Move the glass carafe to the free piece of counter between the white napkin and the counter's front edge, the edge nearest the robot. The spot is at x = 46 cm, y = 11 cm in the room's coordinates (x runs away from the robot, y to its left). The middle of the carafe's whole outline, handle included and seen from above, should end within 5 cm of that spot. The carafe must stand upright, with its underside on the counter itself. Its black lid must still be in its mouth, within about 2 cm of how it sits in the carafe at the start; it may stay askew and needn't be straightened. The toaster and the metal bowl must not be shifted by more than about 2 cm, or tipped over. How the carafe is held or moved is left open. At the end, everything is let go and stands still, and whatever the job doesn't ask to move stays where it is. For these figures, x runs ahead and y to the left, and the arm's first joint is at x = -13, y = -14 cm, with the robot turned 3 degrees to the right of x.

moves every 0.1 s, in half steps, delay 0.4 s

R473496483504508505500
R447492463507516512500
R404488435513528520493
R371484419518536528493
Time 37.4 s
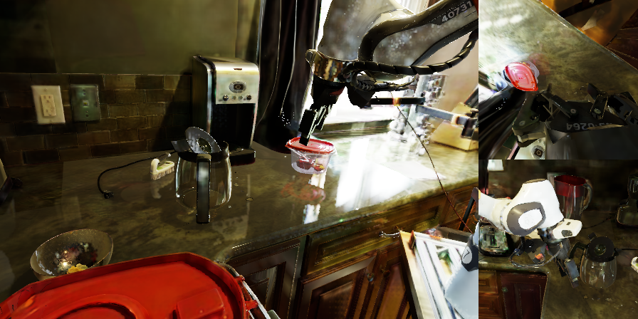C522 R555554426496595532444525421088e654455344

R351484410521542533491
R343484415523546534500
R339488424522548536493
R336492429522548536500
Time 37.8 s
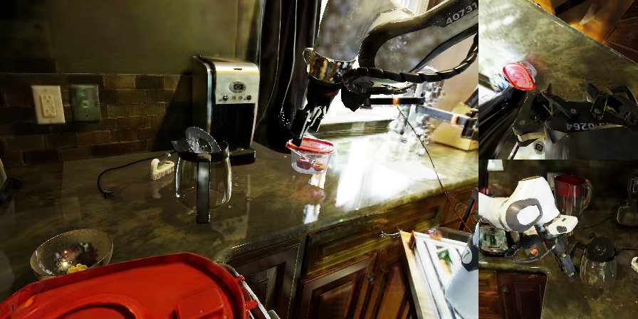C522 R548553420493593536436524427084e652455342

R333498434519548536494
R332502436519550536500
R347508449514546533494
R357510460511542531500
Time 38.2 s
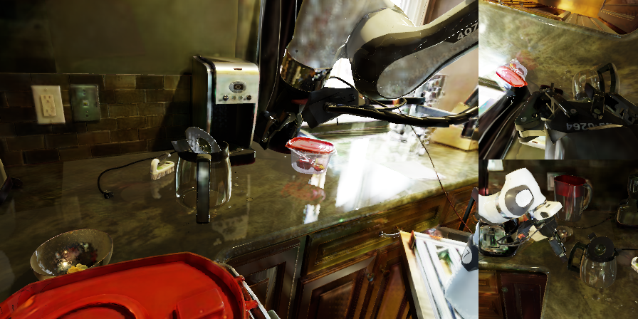C522 R527551404487586549419519445075e643454340

R382514476506534523493
R402516489504528519500
R432514499500520512500
R456508502497514508500
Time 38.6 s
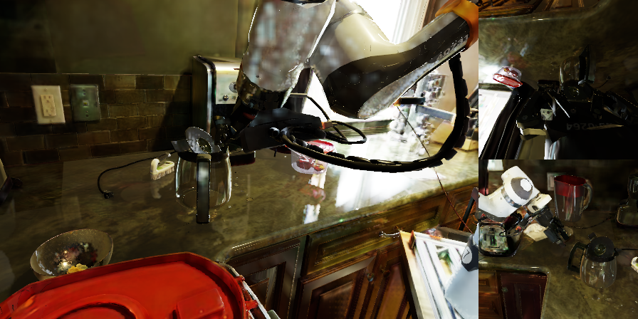C522 R506551393485576563406509466069e626453346

R475500503499508504500
R486492500
R491488499
R496488499
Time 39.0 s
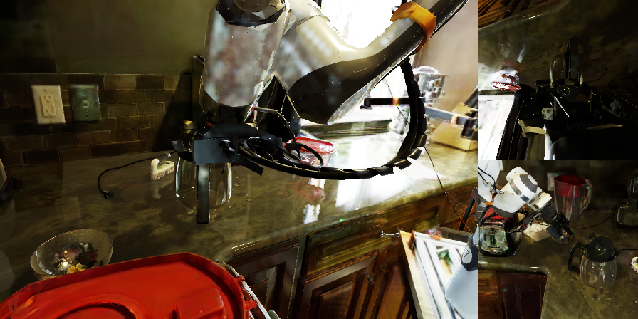C522 R494553390486573566402501478064e613455359

R496492499
R497496501
hold
hold
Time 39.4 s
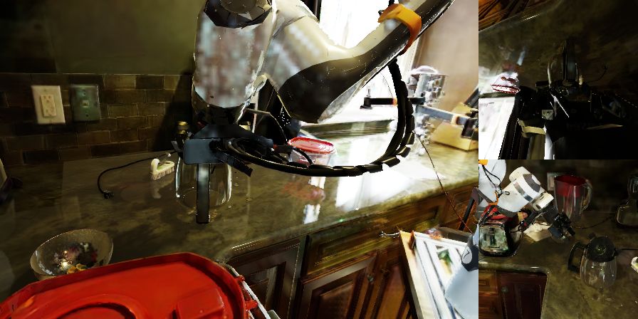C522 R492554390486574566402500480064e610456362

hold
hold
hold
hold
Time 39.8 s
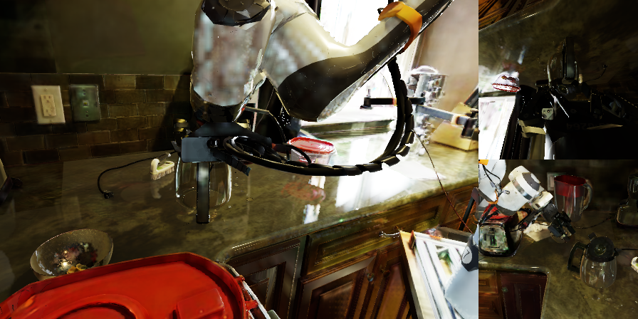C522 R492553390486573567402500481064e610456362

hold
R495512508500504500500
R488526518498510499500
R483546534498512499500
R477566547497512498500
R477574554497510498500
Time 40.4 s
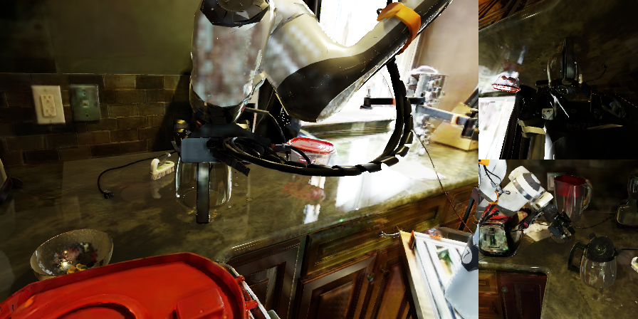C522 R492553390487573567402500481064e609457363

R480574554495506497500
R483562544496504499500
R487548535
R490530520
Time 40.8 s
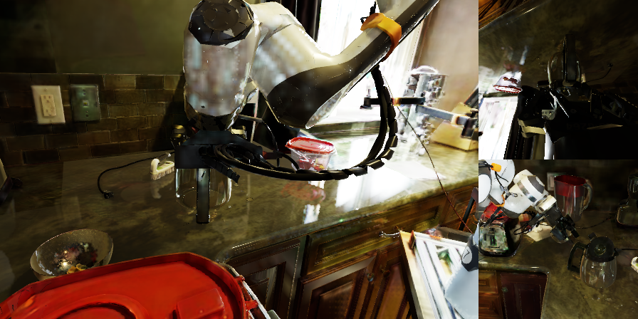C522 R491558395490572569401500486064e605459368

R491518511
R491508503
R493502500
R493502500499498502460
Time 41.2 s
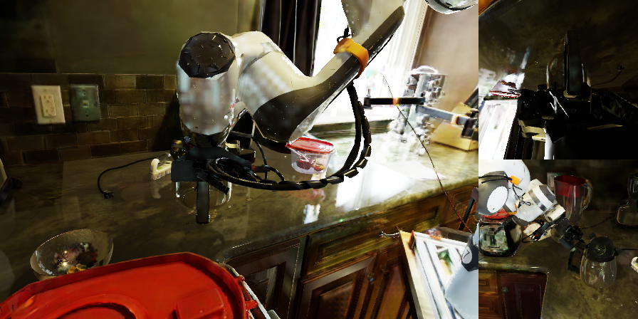C522 R489567403493573568401501489064e599463375

R494502501499498502460
R496502502499498502460
R496502502497498501460
R496502502497498501460
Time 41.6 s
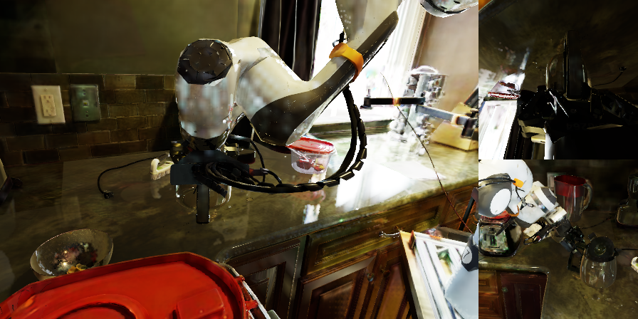C522 R489569403493573568401501489063e598464376

R496502502497498501467
R497502501497498501470
R498502499497498501470
R499502497497498501470
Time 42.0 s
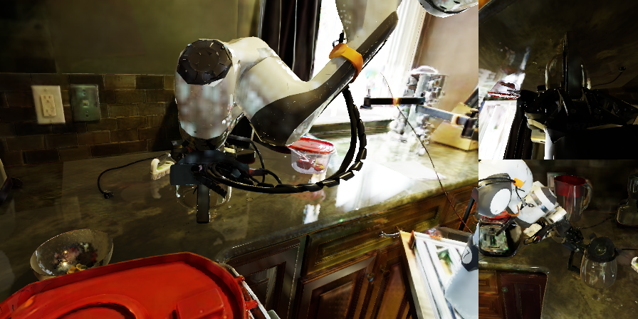C522 R488569404493573568401501489032e598464376

hold
R502502497
R502502497
R504502498
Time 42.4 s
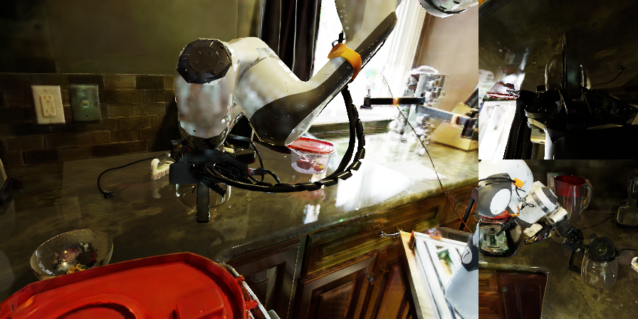C522 R488569404493573568401500489030e598464376

R504502498
R505502496
R507502497
R507502497
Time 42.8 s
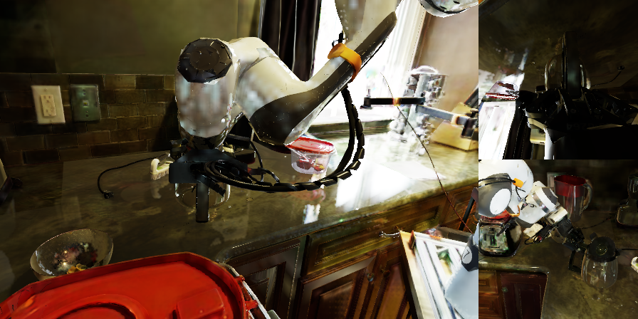C522 R488569404492573567401500488030e598464376

R504482493501496498490
R504462491498492499490
R505452470500478500490
R506444454503466499490
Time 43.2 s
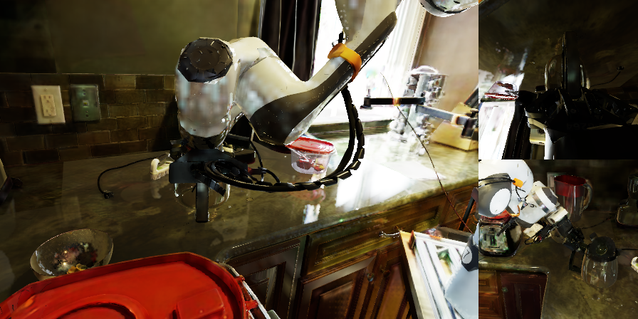C522 R487569404492573567401500488030e598464376

R513444437507458500490
R521446428510454499490
R524448423512454500490
R525452421513454502490
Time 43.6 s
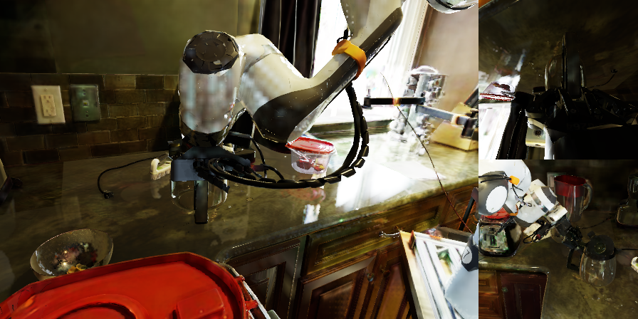C522 R486568400487576564402499481030e600462374

R523454450513468502490
R520458451513468502490
R517460444513468502490
R510462452512472503490
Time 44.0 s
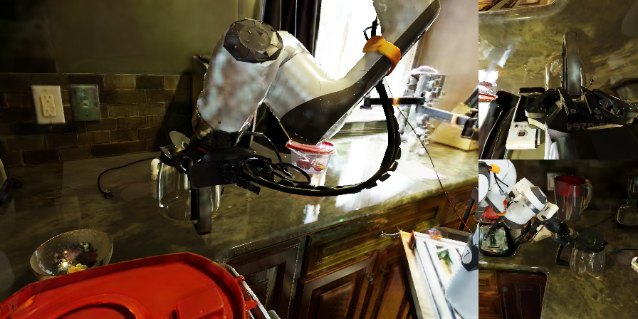C522 R486566387472577557409498458030e607458366

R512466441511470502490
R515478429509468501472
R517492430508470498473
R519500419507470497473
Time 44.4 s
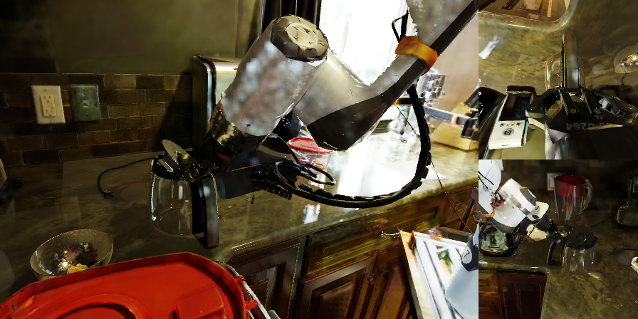C522 R488564376461576551419498442029e614455358

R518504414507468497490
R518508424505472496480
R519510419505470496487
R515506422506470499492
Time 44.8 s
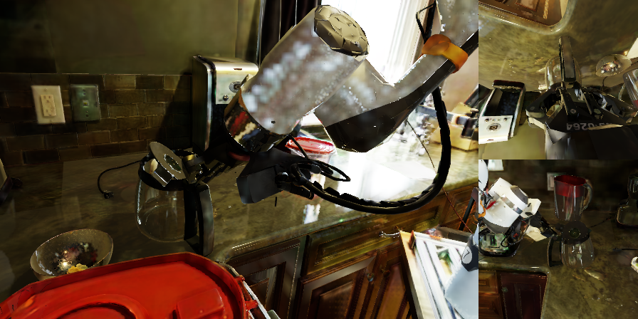C522 R489560366451574546429497429024e620454351

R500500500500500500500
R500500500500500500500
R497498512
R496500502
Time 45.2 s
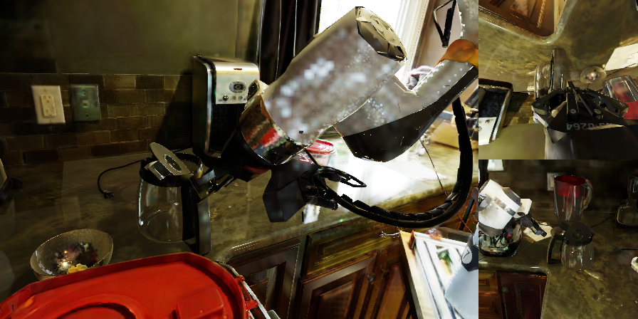C522 R491561353445575537441497419000e623453348

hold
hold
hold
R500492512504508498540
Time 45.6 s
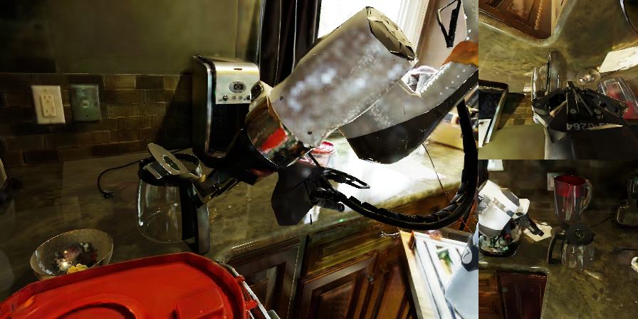C522 R491561351444575535443496418000e624453347

R500484522506516499540
R499470538508526498540
R499458549511532498540
R498454551513534499540
R498458547513534499534
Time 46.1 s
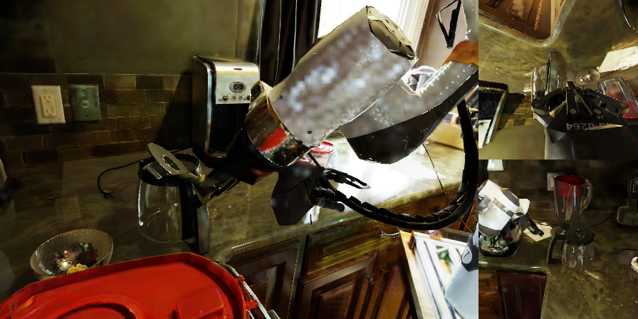C522 R491561352444575535442495418007e624453347

R500466536511530498525
R502474530508528498516
R501482517506522499508
R499490509504516501500
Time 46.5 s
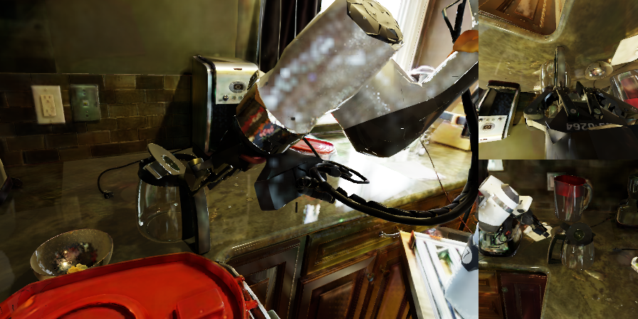C522 R491557359450575544431497427043e625453346

R498494503503510499500
R497498501503508499500
R497498501503508499500
R497496501503508499500
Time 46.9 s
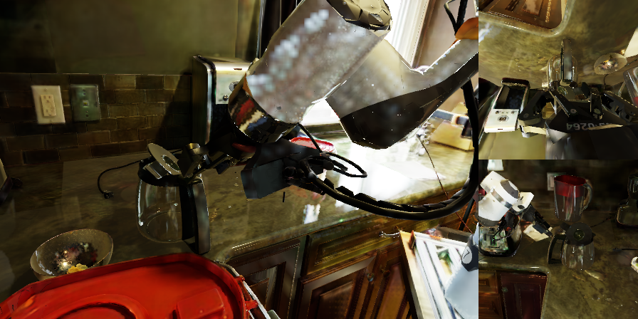C522 R492554363456573551424500435064e625453345

R496496499
R494498501
R496500502
R498502503
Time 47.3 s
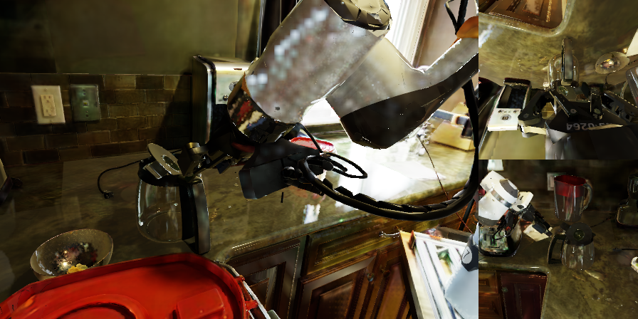C522 R492554364457573553423501436064e624453346

hold
hold
hold
hold
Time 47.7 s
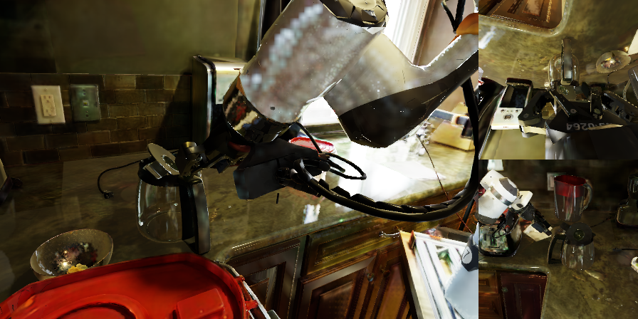C522 R492553363458573554421501438064e623453346

hold
R493510510501498503500
R485522519
R475542531499496502500
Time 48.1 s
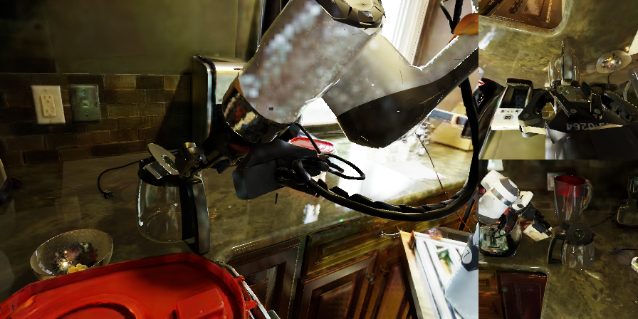C522 R491554363459573554421501438064e623453347

R466560538496496499500
R460568536493496500500
R458570532491496499500
R460560524491498499500
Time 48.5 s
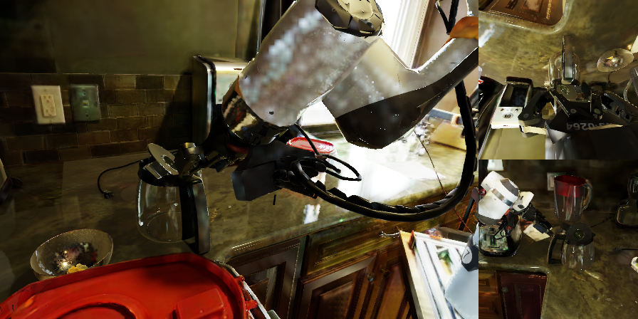C522 R491554365457571556422501438064e622454348

R468552520494498498500
R476536511
R484526506
R492516502
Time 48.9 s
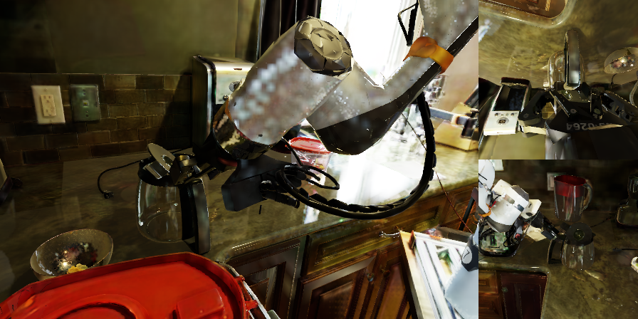C522 R486562372456571555423501437064e614455357

R496510499
R498508499499500497460
R500508500499500497460
R501508498499500497460
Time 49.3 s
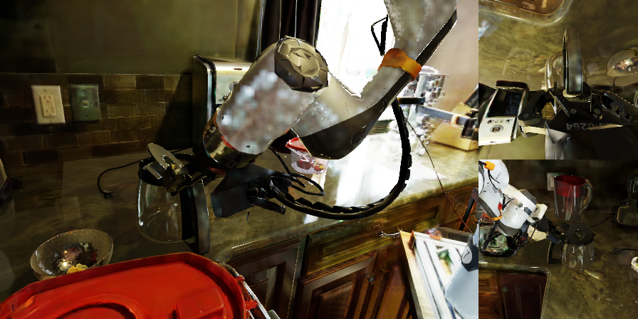C522 R483567374456572553423500436064e608457364

R502508497499500497460
R502508497499500497460
R501504498501500498467
R501504498500500500471
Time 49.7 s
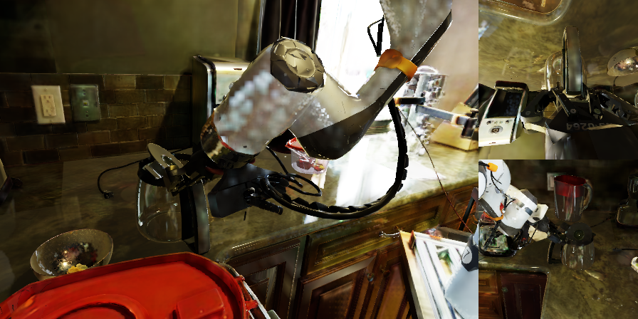C522 R482567375456572553423499437048e607457365

R503504499498500499471
R503504499498500499471
R503504499
R503504499
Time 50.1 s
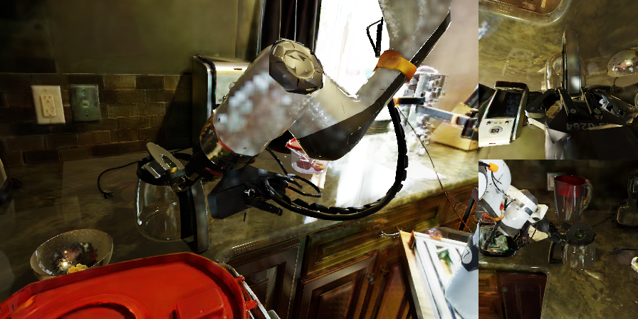C522 R482567375456572553423500437030e607458365

R503504499
R503504499
R503504499
R503504499
R503504499
R503504499
R503504499
R503504499
R503504499
R503488499500498500490
R501472498
R510458480500486500490
R520442463502478501490
R530442443505470503490
R540442435510468507490
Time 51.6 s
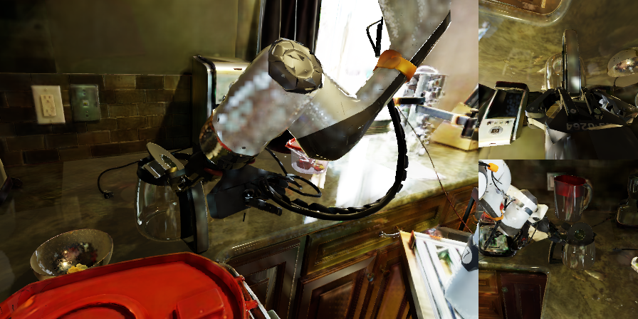C522 R482567375457573553422500437030e607457365

R542446432513468509490
R540448431513468509490
R535450427513470509490
R532452425513470509490
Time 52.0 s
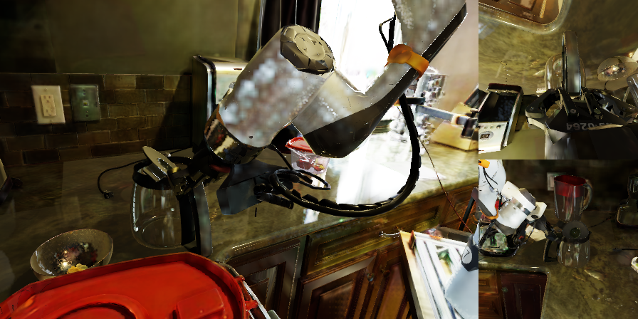C522 R484566368454576545429498430030e611456361

R525458428513472509490
R519462434513474509490
R513464451512480508490
R503472462512482508490
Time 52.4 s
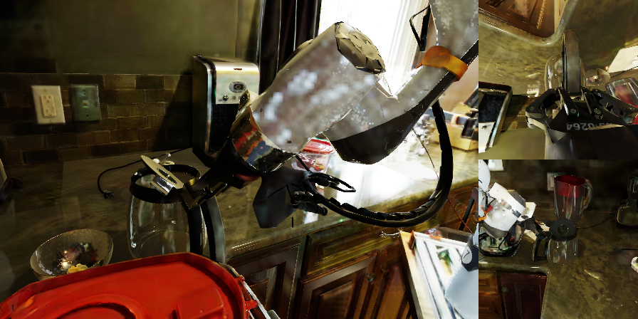C522 R489565355447576537440497420030e618454353

R499478468512484508490
R495480475512486508490
R492484483509490508490
R489488491508492510490
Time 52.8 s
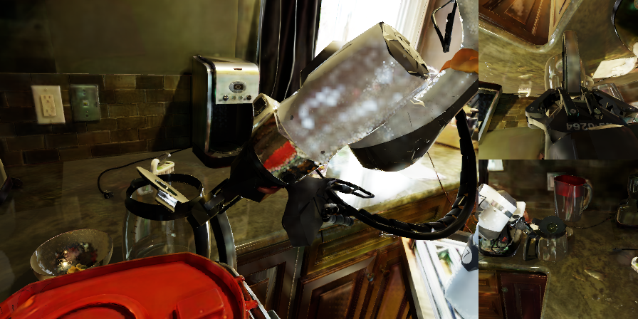C522 R493565345443576531450498414030e622453348

R488488497506494509490
R486490500506496509490
R486492500505498508490
R486496500505498508490
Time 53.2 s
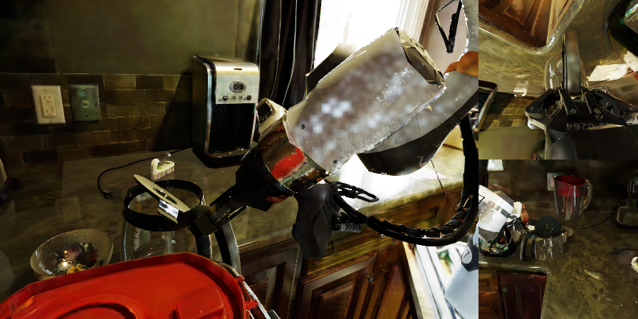C522 R494566341442575530454500411030e622453347

R487498498505498508490
R488502500505498508490
R488502500504500505490
R491502499
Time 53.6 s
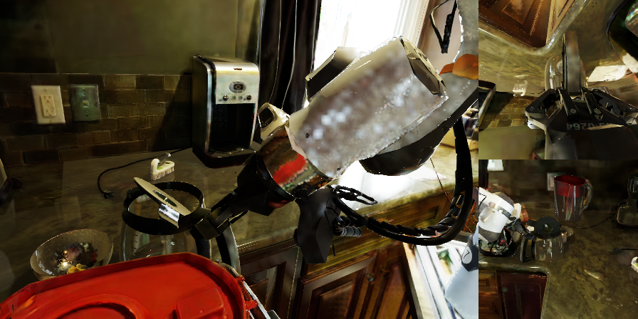C522 R494567341440575530455500411030e621454348

R493502500
R494502498
R494502498
R494502498
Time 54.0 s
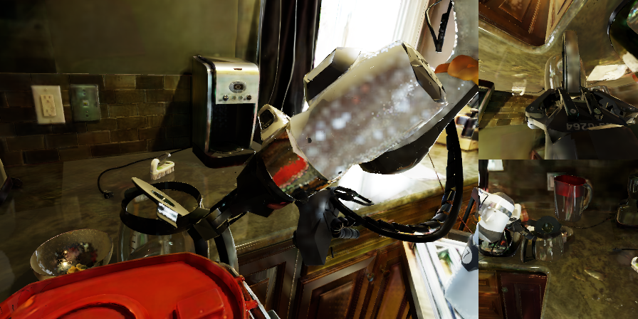C522 R493567341439573530456499410030e621454349

R496502499
R497502501
hold
hold
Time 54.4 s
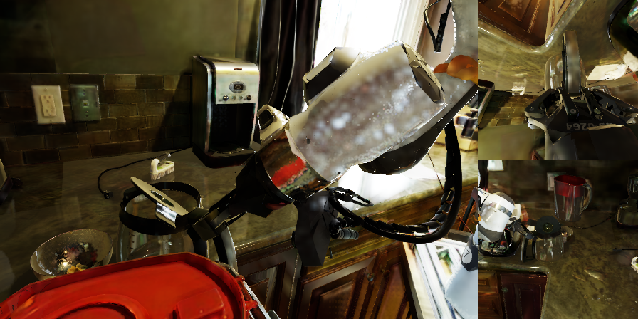C522 R493567341439573530455500410030e620454349

hold
hold
hold
hold
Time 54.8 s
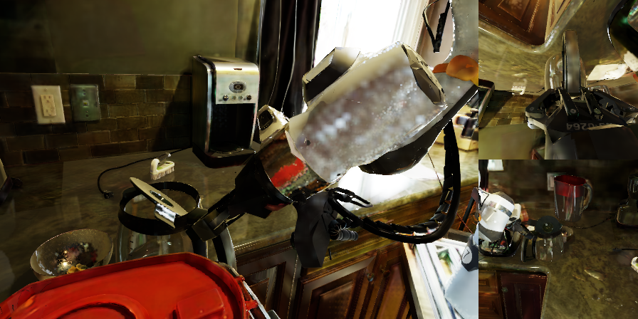C522 R493567341438573530455500410030e620454349

hold
hold
R502502501500500500533
R502500501500500500533
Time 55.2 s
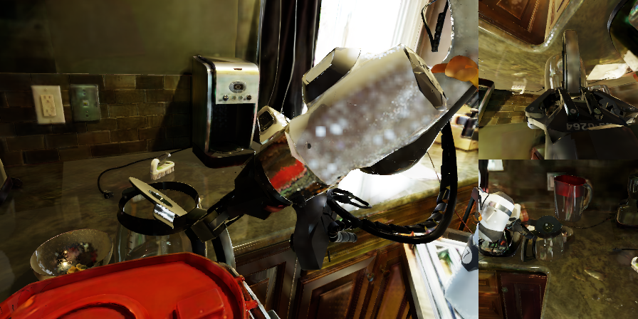C522 R492567341438572531455500410030e620454349

R502500501500500500533
R502498501500500500526
R515476495502500501517
R526456489502500501508
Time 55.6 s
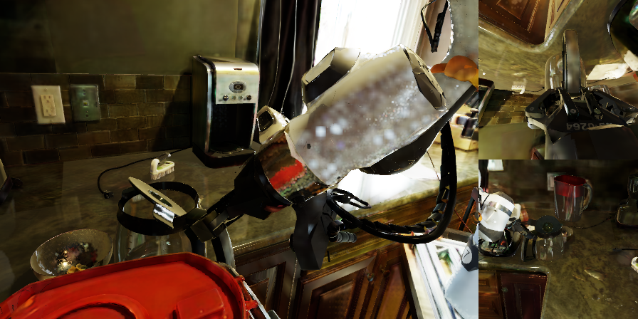C522 R492568341438572531456500410034e620454349

R547428478
R565400470
R568386473506496506500
R566380476505496510500
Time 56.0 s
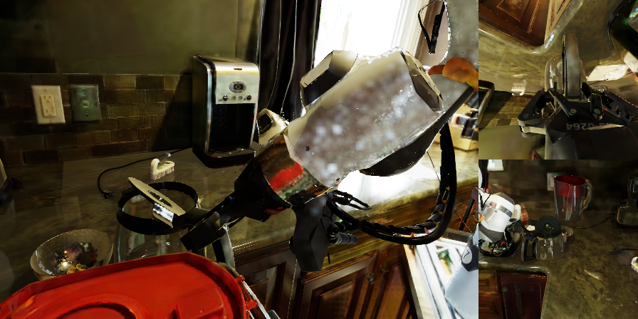C522 R493568341439573530455499411064e620454349

R555394485505496510500
R545414496502498508500
R531442504
R522464507
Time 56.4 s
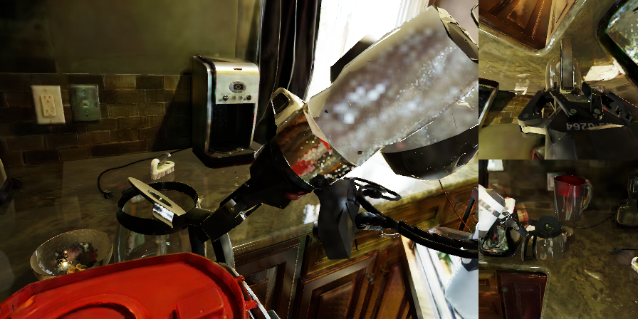C522 R499560336441575530455501411064e632453342

R515478507
R511484505
R509484501
R507482500
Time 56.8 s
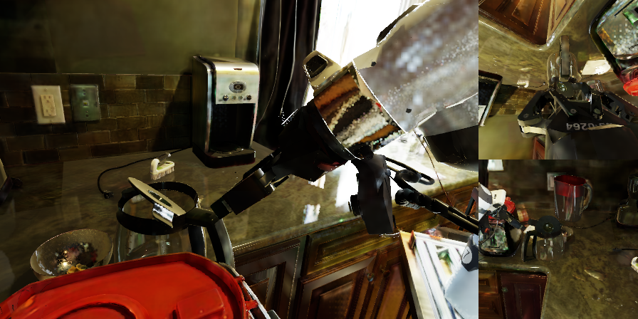C522 R504550334438572531455500411064e645454338

R507484500
R507488500
R504494501
hold
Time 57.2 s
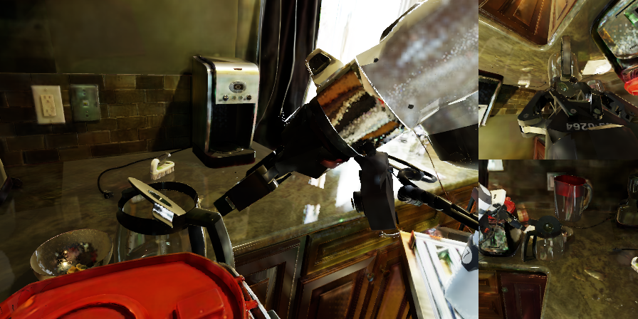C522 R505549334438572531455500411064e647455338

hold
hold
hold
hold
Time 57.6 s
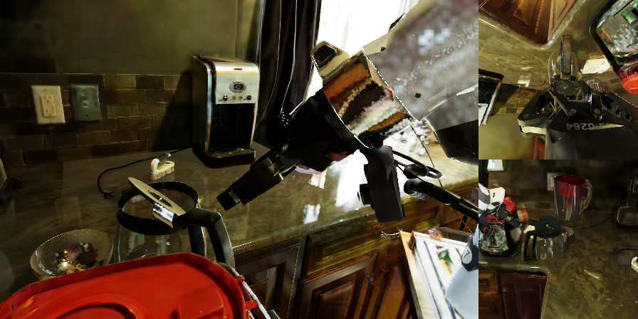C522 R506547334438572531456500410064e649455338

hold
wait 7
R496498499
R496496499
R496496499
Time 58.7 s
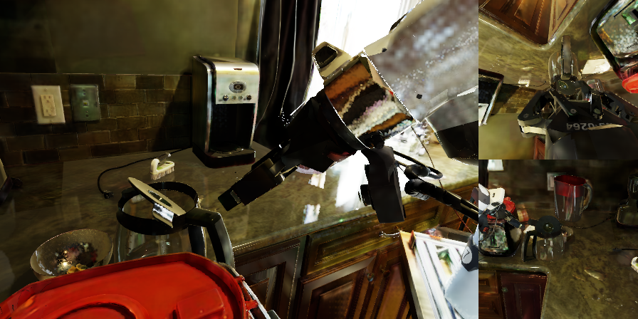C522 R506548335438572531455500410064e649455338

R497496498
hold
hold
hold
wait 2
